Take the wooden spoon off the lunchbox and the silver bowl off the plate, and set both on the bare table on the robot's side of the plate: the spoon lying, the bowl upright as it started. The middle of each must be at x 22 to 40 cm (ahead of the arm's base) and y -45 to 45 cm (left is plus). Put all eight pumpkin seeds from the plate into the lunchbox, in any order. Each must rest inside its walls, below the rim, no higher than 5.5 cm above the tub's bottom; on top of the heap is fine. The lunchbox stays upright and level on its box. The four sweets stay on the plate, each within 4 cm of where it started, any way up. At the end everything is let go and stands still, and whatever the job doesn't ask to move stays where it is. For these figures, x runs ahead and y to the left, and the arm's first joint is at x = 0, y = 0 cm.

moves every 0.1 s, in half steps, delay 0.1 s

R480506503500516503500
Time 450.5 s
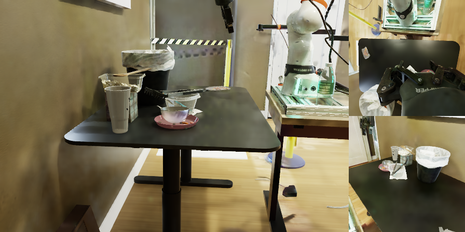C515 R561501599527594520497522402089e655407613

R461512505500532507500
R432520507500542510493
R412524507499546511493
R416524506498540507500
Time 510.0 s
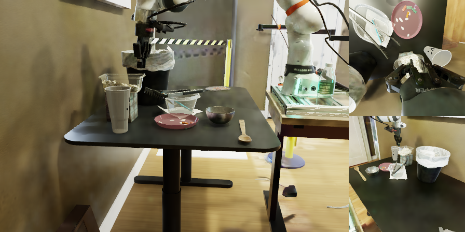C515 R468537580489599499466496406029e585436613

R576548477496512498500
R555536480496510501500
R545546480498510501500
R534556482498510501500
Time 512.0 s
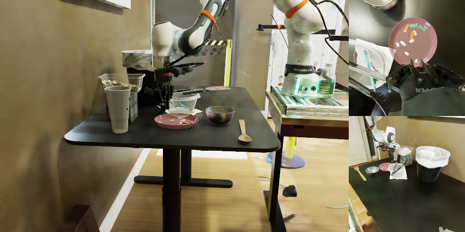C515 R492581576504600500453501412029e578445610

R467536490500504507500
R467534490502504509500
R468532491502504509500
R470532490502504509500
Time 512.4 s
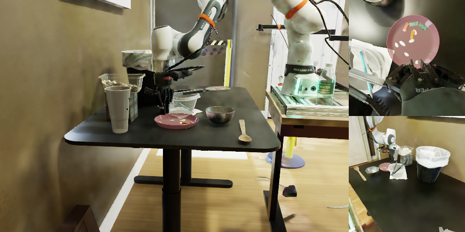C515 R491585576504600499452501412029e577448610

R470530490500502507500
R468530491502502506500
R468524491502502506500
R468520491502502509500
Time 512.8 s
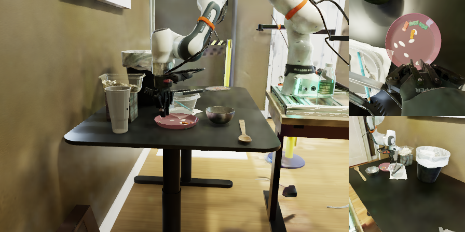C515 R491587575504600499452501412029e576449609

R471516492502502509500
R471514492502502509500
R472514493502502506500
R472514493502502506500
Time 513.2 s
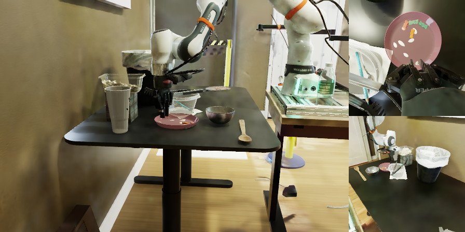C515 R491588575503600499452501412029e576450609

R477514493502502506500
R484510495
R490506497
R496502501
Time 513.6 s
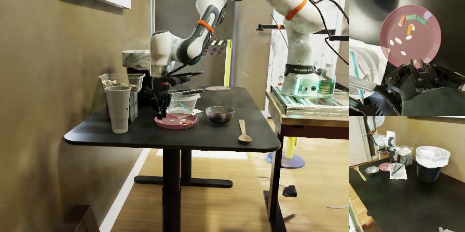C515 R488590574501600500452500413029e575452608

hold
R501496502
R503496500
R504496499
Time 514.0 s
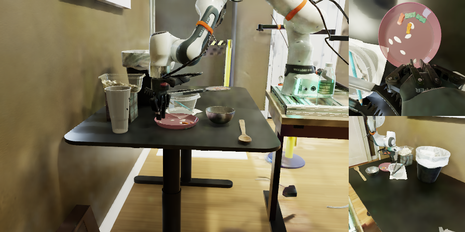C515 R487590574500600500451500413029e574453608

R504498499
R504498499
R504498499
R504498499
R504498499
R504508499
R506516501
R506522501500500497500
R504528499
R502528499
R499524498
R496520498
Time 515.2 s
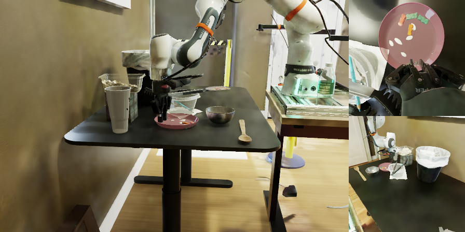C515 R489593575502600500451501413029e574454608

R493514498
R492510499
R492508499498500501494
R492508499498500501494
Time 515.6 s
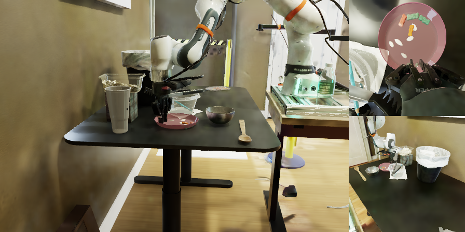C515 R489594575502600501452502413028e574455608

R492508499498500501492
R492508499
R492508499498500501492
R494508499
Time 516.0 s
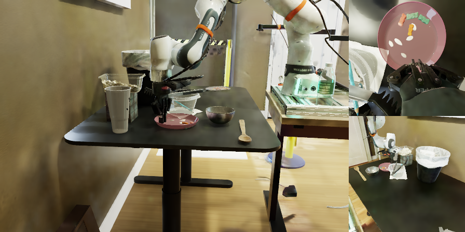C515 R489594574502600500451501413017e574455608

R497510500497500500484
R500510500499500498486
R503508500499500498490
R503508500499500498489
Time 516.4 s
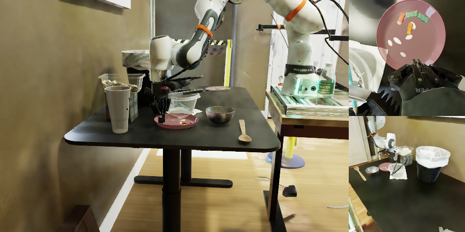C515 R488594574501600500451501413011e574455608

R502504499499500498489
R500502500
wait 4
R509474496
R518446494
R526400491500494500490
R533356490500488503490
R545322493502480503490
R551354504503484500490
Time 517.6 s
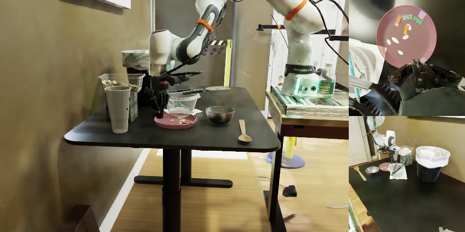C515 R486586572499600498453498412011e576451608

R557352509506482501490
R560352512506478501490
R558340511506476501490
R543326517505474504490
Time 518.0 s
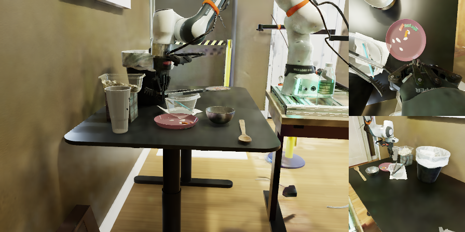C515 R488566570496600499461497408011e584438610

R540366520504480502490
R528368524504480502490
R497386532503480500490
R465388540503476500490
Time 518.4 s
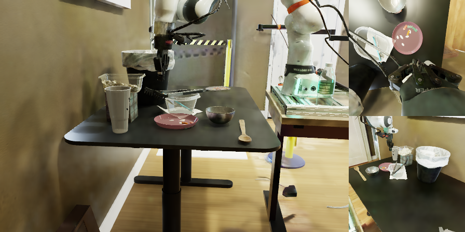C515 R487546572492600500471498404011e591429612

R442410542503478500490
R431434538501480502490
R426458531500482500490
R446480518499486498490
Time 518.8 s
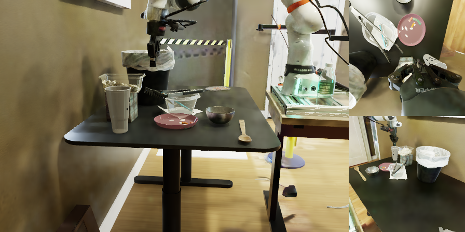C515 R478534579489599501480498402011e592429614

R441490518500486497490
R433490521502484499490
R421486525503482500490
R437484523503486500490
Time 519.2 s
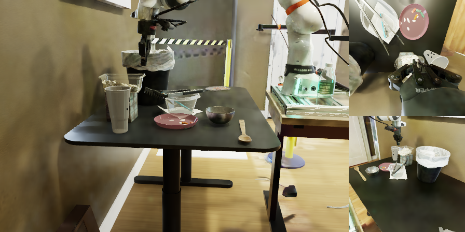C515 R468534582488599499486497401011e586435615

R437500523503486500490
R435516524504484502490
R429526526504482502490
R446520521504486502490
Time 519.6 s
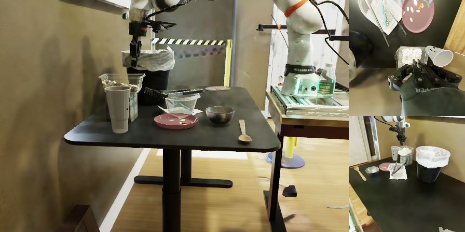C515 R458536586486599498492497400011e580443616

R459526516504486502490
R473528508504484502490
R481526505504484502490
R481522502505486504490
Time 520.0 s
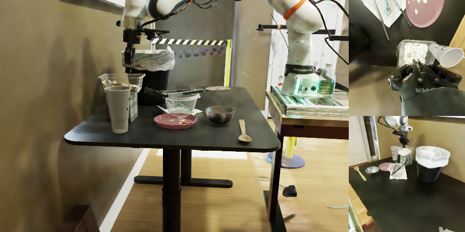C515 R452544589486599498498497400011e575451616

R484510502504488505490
R487506500504488505490
R490500500504486505490
R493500500502486506490
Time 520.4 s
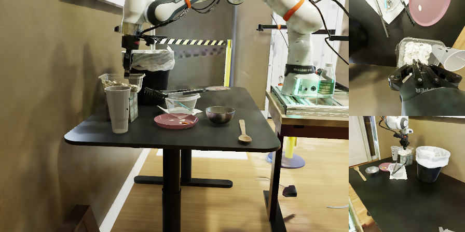C515 R450549589485599498502498400011e573455616

R493498500502486506490
R496498501502488506490
R497498500503482508490
R500498497503478508490
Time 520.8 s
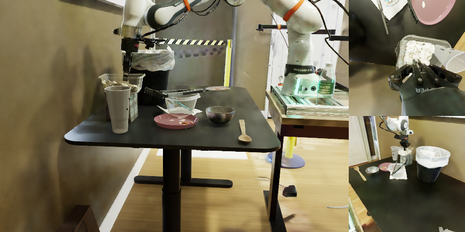C515 R448552590483599497507498400011e572456617

R505494496504482505514
R509488496502488503512
R509484496502492503512
R511480494501492502500
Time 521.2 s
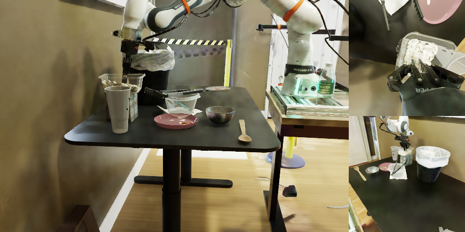C515 R447553590481598497513499401022e572457617

R512482496501494502500
R512482496501494502500
R512482499
R514484502
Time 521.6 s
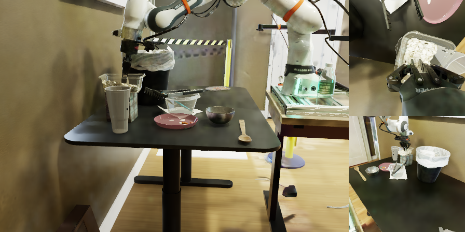C515 R447553589480598496515499401023e572457617

R512486503
R510490503
R504496502
hold
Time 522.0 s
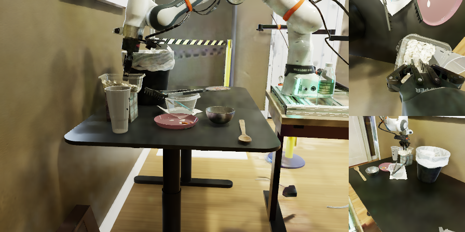C515 R449551589480598497516500401023e573454618

R497504500
R497504500
R494502499
R494502499
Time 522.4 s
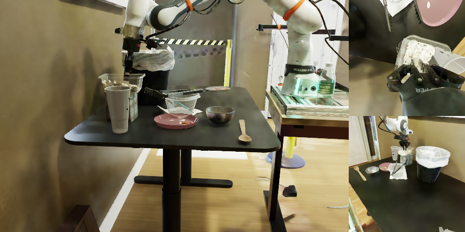C515 R449551590480598497516500401023e574453618

R494502499
R494502499
R494502499
R494502499
R506474498500492497500
R515448496502484496500
R551424491504476492500
R590406486504474489500
R617426486506474488506
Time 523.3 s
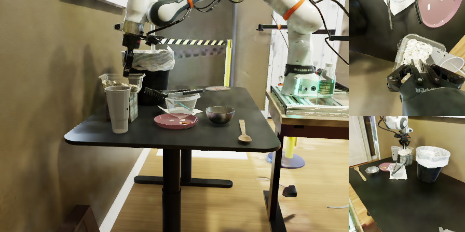C515 R450545588480598496523500403023e575450618

R634452488506476488506
R642478492506478488500
R614492498504486489500
R607502499504486492500
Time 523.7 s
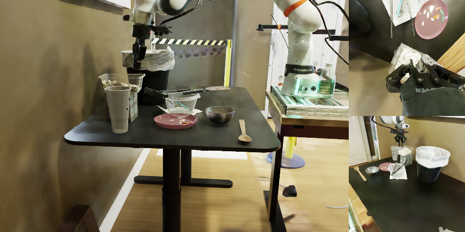C515 R464538585485599496535502406029e583438620

R606506497502486493500
R612508492501484494500
R591502494499488496500
R591510494499486496507
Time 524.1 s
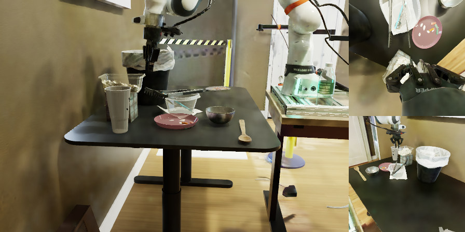C515 R476540584489599497542502409029e589431620

R591520494499486496507
R597532492501484494505
R577524492499488496500
R568534493499488496500
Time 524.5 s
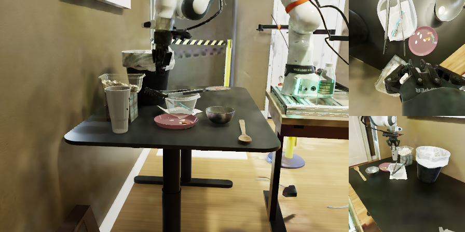C515 R488545582491600498548502413037e593427620

R564542494500486497500
R565556496500484497500
R550542497500486497500
R542550498502486499500
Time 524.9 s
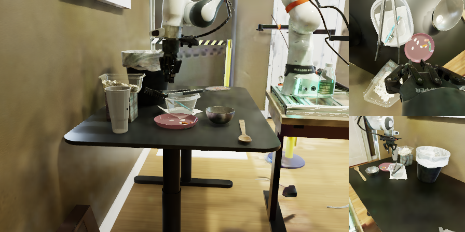C515 R497553581494600497554501416037e594426620

R534558499502484499500
R533574497503482498500
R523562497500486497500
R518570497500486497500
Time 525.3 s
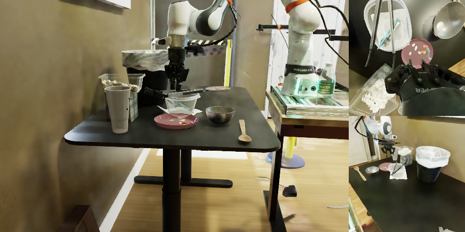C515 R503562580496600498561501420037e593427620

R518574497500486497500
R519582495503484498500
R514568495503486498500
R511564494503486498500
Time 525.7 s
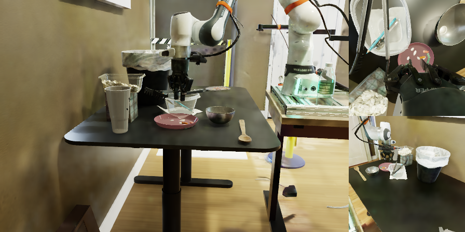C515 R507572580499600499566500425037e589431621

R506556495502486499500
R503550498502486499500
R500544500502486499500
R497534500502490499500
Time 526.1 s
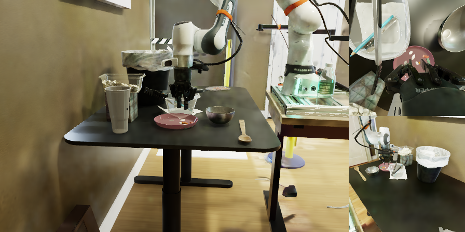C515 R511581580501600499571499430037e585435620

R492528499503494500500
R486524498
R483524498
R483524498
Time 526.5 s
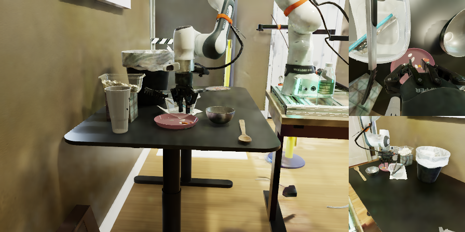C515 R512585580502600500573499432037e583437620

R483524498
R483522498
R482522499
R482516499
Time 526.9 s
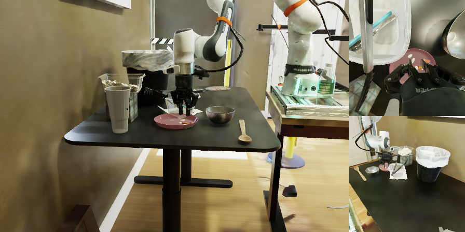C515 R512588579502600500574498433037e582439619

R482510499
R482506499
R483504498
R483504498
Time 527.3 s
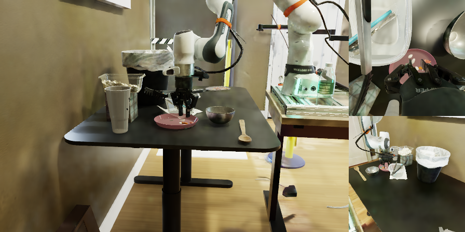C515 R512589580502600500574498433037e581440619

R484504499
R486506498
R492504499
R494504499
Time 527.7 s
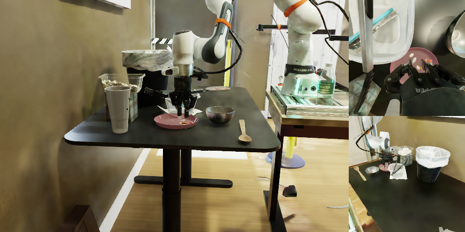C515 R511589579501600500574500433037e581440619

hold
hold
hold
hold
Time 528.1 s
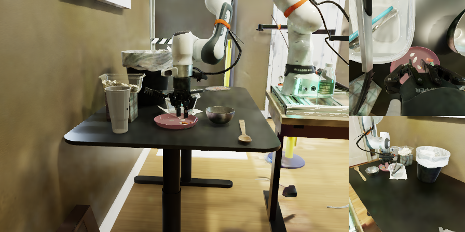C515 R510589579501600500573500432037e580441618

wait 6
R503508500499500498493
R503518500499500498493
R502524499
R500528500
R496526498
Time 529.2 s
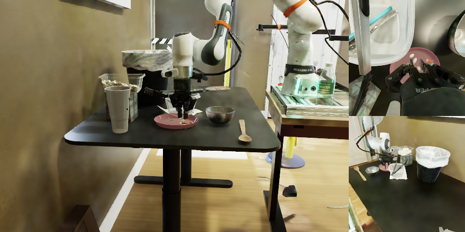C515 R511591579502600500573499432029e580442618

R495522496
R495518496
R495512496
R494508495
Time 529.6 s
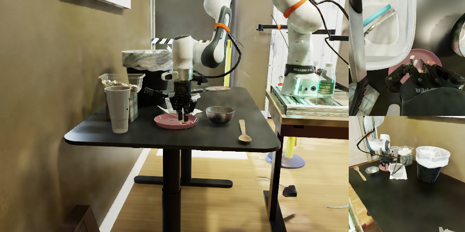C515 R511594580502600500573499432029e579444618

R495506496
R495508496
R496508498498500501493
R498508497498500501493
R500508497499500498491
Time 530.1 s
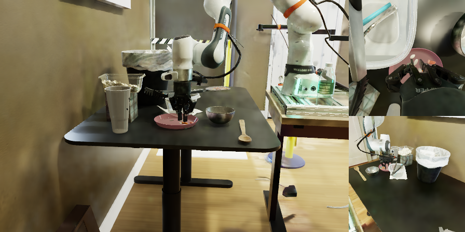C515 R510594580501600500573499432024e579444618

R505508496499500498495
R505508496499500498478
R508510497499500498483
R508508497499500498485
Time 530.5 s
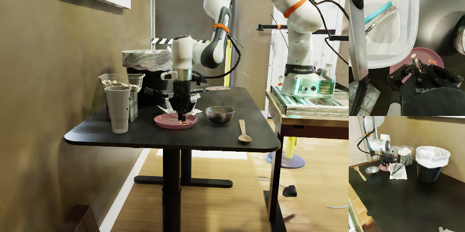C515 R509594580501600500573500432013e579444618

R508508497499500498490
R508504497499500498490
R506502498499500498490
R506502498
R506502498
R506502498
R506502498
R506502498
R506502498
R506502498
R506502498
R506502498
R506502498
R506502498
R506502498
R506502498
R505474496
R505448496
R499402498
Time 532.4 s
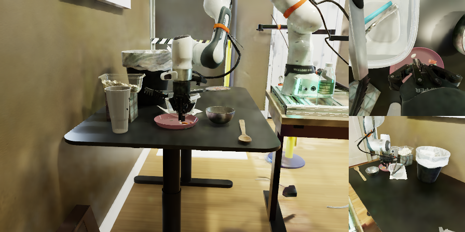C515 R509593579500600500573499432011e579443618

R494360505500498500490
R491328514501498502490
R500356520
R509356521504494502490
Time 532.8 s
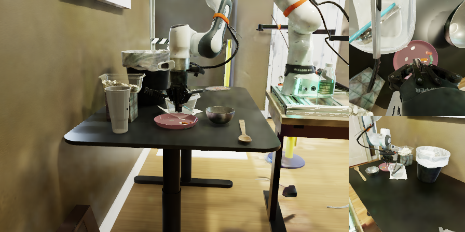C515 R505580577498600498573500431011e583438620

R513356520503494500490
R509344518503494500490
R490336523503494500490
R474336525504494502490
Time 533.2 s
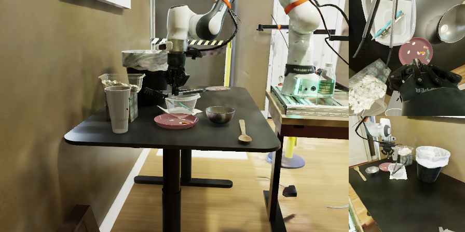C515 R502562577496600498573501432011e591429621

R444354525502494503490
R421374522501494502490
R412412520500494500490
R411440515499494498490
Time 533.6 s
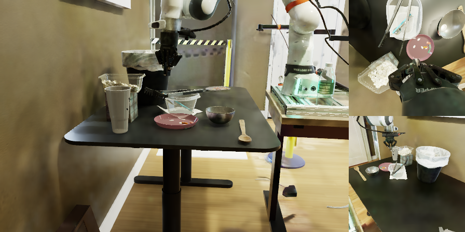C515 R492542580492600500574506433011e595425621

R409464512497494500490
R435482507498494497490
R430486508500494497490
R424486510502492499490
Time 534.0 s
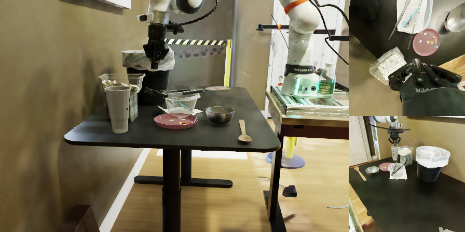C515 R479538582490599498574506433011e590430622

R410480511503492500490
R432480509503492500490
R430492511503494500490
R426504511503494500490
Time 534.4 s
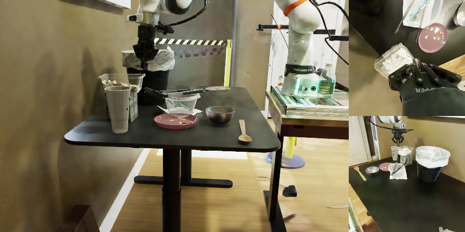C515 R468538583489599497574506433011e583438621

R419508512503494500490
R437504510502494499490
R449512509502494499490
R460516508501494502490
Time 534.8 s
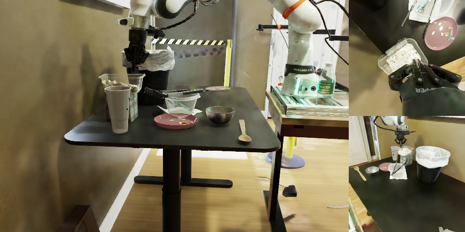C515 R459543583488599497574507434011e577446620

R467516510503492500490
R472512509501492502490
R478500507501494502490
R483494508502494503490
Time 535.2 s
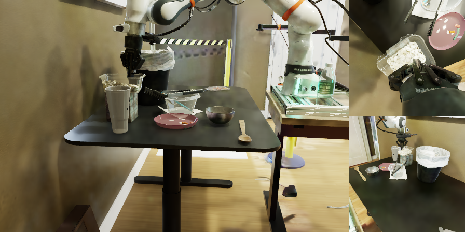C515 R455549584488599497575507434011e574453619

R485492507502494503490
R488492507504494505490
R488492507502494506490
R488492507502494506490
